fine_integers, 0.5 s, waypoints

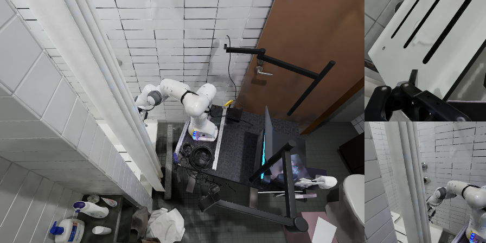R 560 114 -295, 1 87 -50, 69 -36 -62, 85. Camera -79 699 1120, 16 -55 -82, -96 -27 0
55981,11371,-29464,-19725,-7888,-4733,8460

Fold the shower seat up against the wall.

54950,11592,-30750,-19974,-7537,-4294,8456
